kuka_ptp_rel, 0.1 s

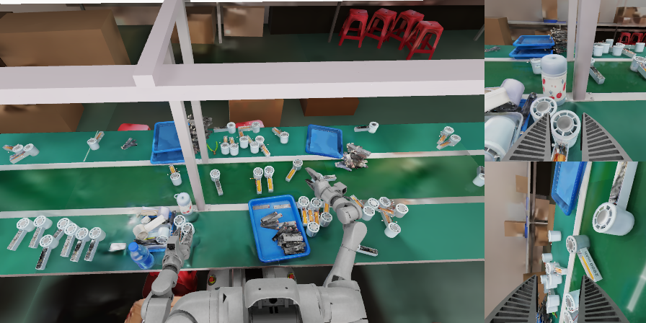R joints -65 -8 28 -106 117 -40 -54, 663 -301 153, 88 29 -38, -36 -12 -93, 64. L joints 133 18 -32 -154 -38 33 0, 386 331 103, 88 -5 -47, -4 -100 3, 47. Camera -121 78 1242, 63 -2 -78, -2 -100 1

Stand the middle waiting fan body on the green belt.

R: GRIP(65.4)
L: PTP_REL {A1 -1.34, A2 0.66, A3 1.42, A4 1.54, A5 0.82, A6 -0.32, A7 0.27}
L: GRIP(76.5)
